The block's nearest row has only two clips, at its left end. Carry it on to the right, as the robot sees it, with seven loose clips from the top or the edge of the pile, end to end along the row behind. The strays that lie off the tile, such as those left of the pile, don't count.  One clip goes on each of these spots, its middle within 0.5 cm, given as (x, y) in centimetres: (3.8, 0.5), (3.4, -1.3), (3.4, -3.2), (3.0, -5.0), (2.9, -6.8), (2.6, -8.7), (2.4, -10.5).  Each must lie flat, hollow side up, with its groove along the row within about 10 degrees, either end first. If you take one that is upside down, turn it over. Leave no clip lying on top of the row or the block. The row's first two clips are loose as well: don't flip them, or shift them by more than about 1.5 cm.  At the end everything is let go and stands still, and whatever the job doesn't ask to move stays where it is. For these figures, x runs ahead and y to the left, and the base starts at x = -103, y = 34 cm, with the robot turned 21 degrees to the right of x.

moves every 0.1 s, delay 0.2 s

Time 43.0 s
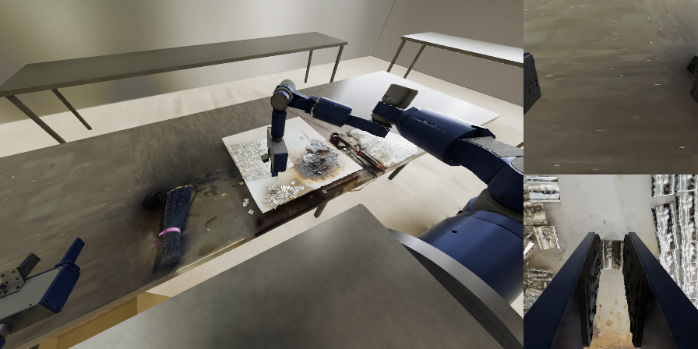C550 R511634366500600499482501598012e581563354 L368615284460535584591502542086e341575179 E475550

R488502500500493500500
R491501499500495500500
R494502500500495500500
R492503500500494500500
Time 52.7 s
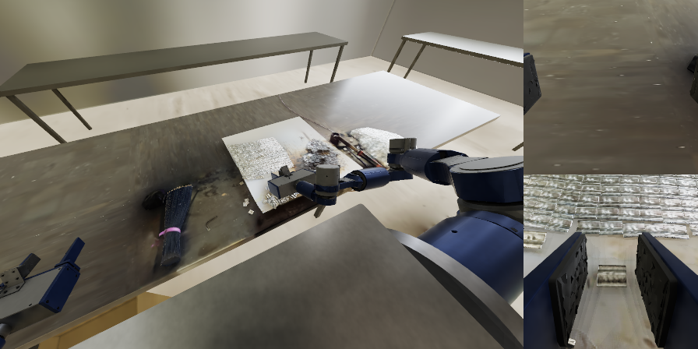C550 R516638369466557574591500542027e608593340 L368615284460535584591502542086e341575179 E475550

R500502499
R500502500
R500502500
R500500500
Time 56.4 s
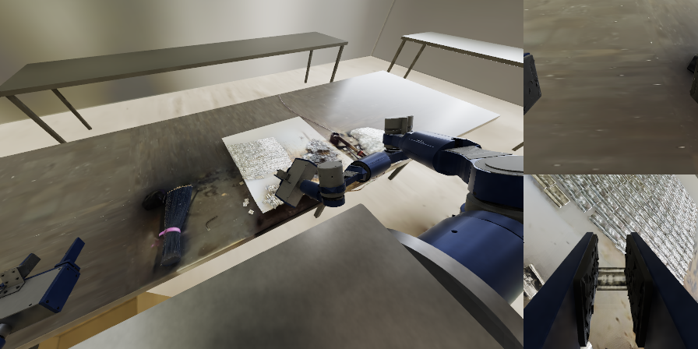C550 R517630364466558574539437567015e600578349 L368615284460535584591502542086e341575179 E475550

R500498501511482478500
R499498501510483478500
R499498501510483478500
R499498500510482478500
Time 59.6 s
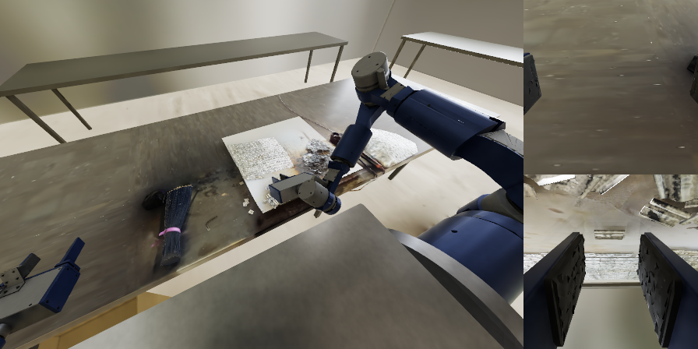C550 R516637363465559573409499458030e569544353 L368615284460535584591502542086e341575179 E475550

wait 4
R500496500
R500492500
R500494500495504503500
R500497499489508506500
R501497500487510506500
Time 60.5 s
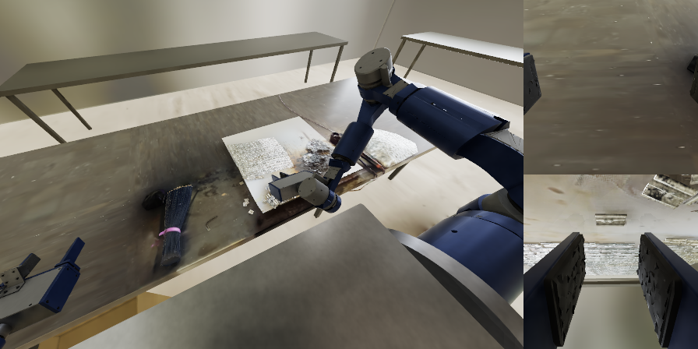C550 R516635364466560573408496460030e571542353 L368615284460535584591502542086e341575179 E475550

R501497501488510506500
R501497500488510506500
R501497500488510506500
R500496501488511506500
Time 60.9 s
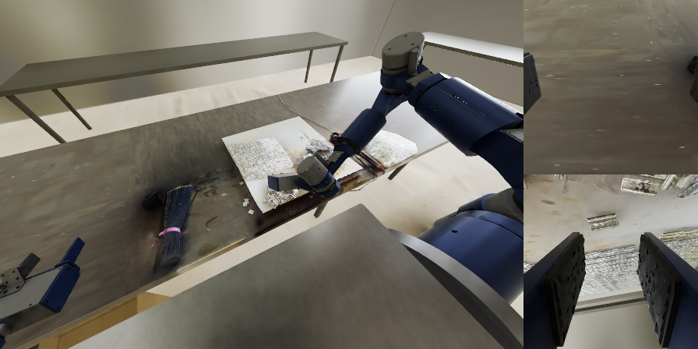C550 R517634363470571564405482476030e580537353 L368615284460535584591502542086e341575179 E475550

R500497501488511505500
R500497500488511505500
R501497500488512505500
R501497500489512504500
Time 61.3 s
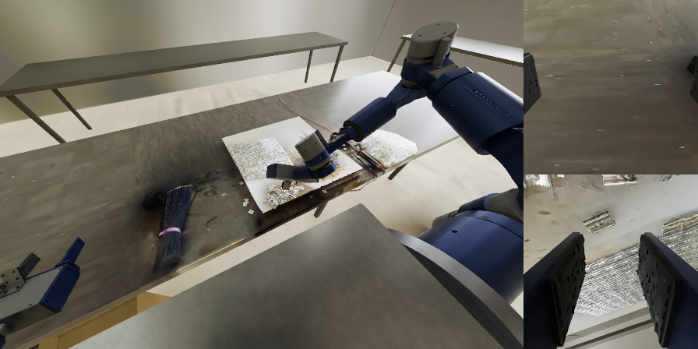C550 R517633363474580555404471497030e588535353 L368615284460535584591502542086e341575179 E475550

R500498500489512503500
R500498500489512503500
R500497500489513503500
R500497500489513503540
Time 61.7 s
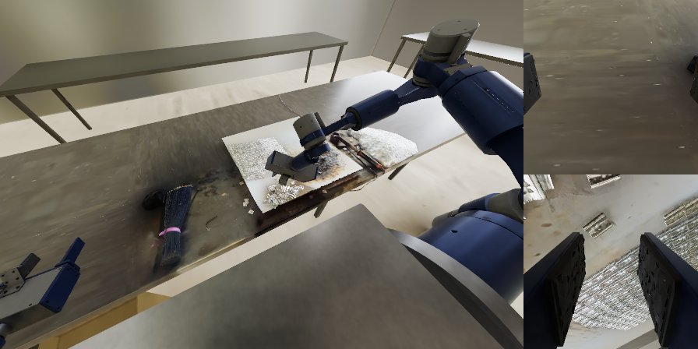C550 R517632363479587545407468520030e593534352 L368615284460535584591502542086e341575179 E475550

R500498500490513502540
R501499500490513502531
R500499500489513502516
R500499501490514501500
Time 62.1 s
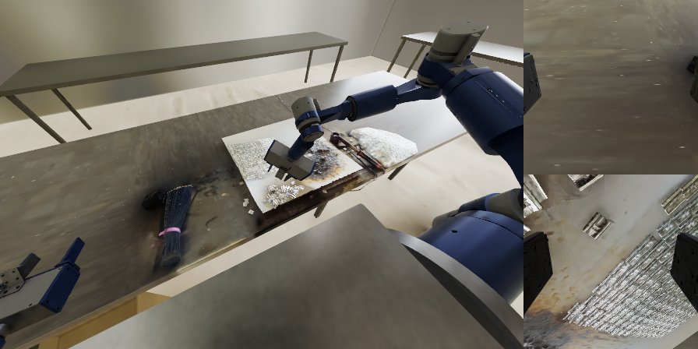C550 R517631363483592534415469542082e595535352 L368615284460535584591502542086e341575179 E475550

R500499501490514500500
R500500501490514500500
R499501501491514500500
R500501500491514499500
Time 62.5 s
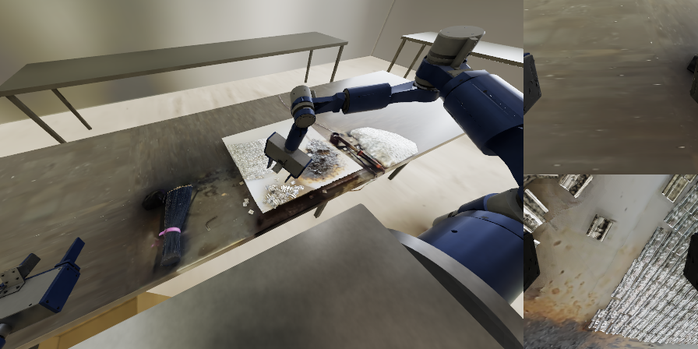C550 R517631365489597523427477564086e594537353 L368615284460535584591502542086e341575179 E475550

R500501499490514498500
R500502499491514498500
R500502499492514498500
R500501499491514498500
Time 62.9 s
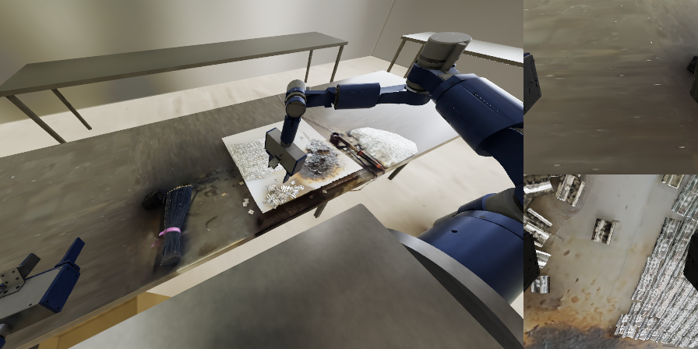C550 R517631365494599512440487579086e591539353 L368615284460535584591502542086e341575179 E475550

R500501499491514497500
R500503499495508498500
R499504499
R499505500
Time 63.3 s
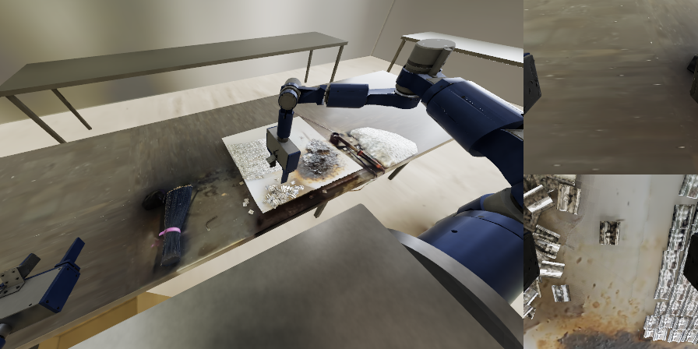C550 R517633365500600500458500591086e587542354 L368615284460535584591502542086e341575179 E475550

R500503500
hold
hold
hold
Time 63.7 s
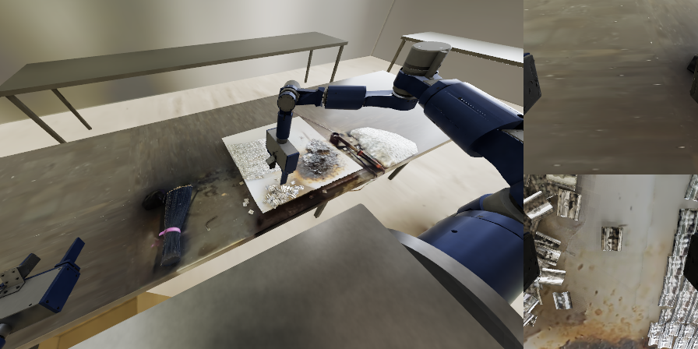C550 R517634364499600500458500591086e587543354 L368615284460535584591502542086e341575179 E475550

hold
R499501500500501500495
R499503500500502500495
R500505499500501500489
R500503499500500500489
R500502500500500500489
R499503500500501500489
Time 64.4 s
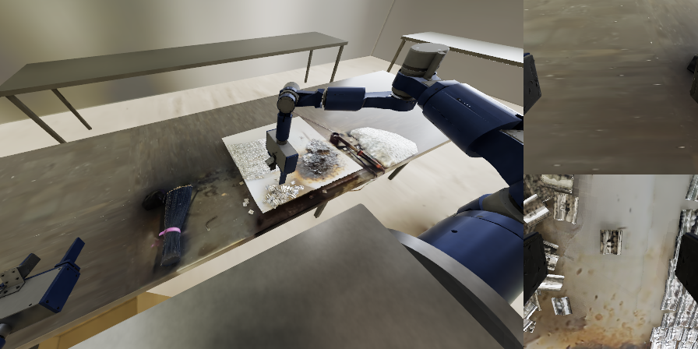C550 R517635364499600500459500591074e586543354 L368615284460535584591502542086e341575179 E475550

R499504500500501500489
R500503500500500500489
R500503500500501500489
R500504500500501500489
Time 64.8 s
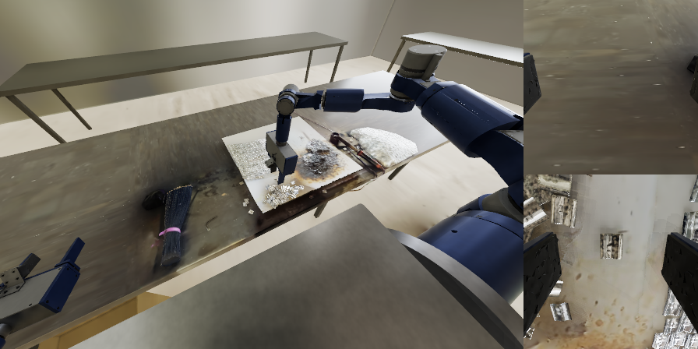C550 R517637364499600500460500592055e586544354 L368615284460535584591502542086e341575179 E475550

R500504499500501500489
R500503500500501500489
R500503500500500500489
R500504499500500500489
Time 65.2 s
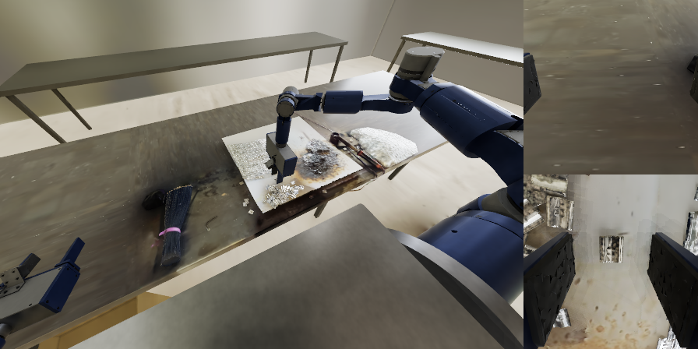C550 R517638364499600500461500592038e586545354 L368615284460535584591502542086e341575179 E475550

R500503500500500500491
R500502500500500500495
R500502500
hold
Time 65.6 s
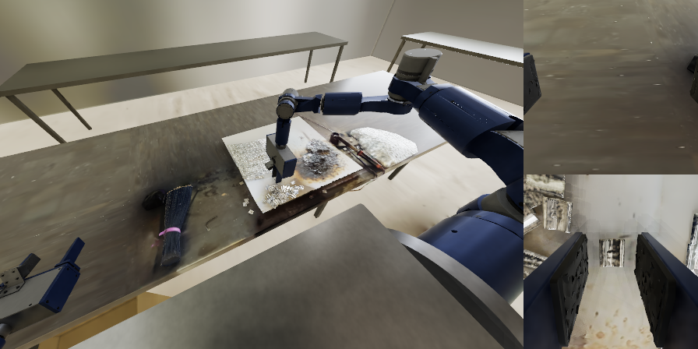C550 R517640364499600500461500592026e586546355 L368615284460535584591502542086e341575179 E475550

R500501500
R500502500
R500502500
R500502500
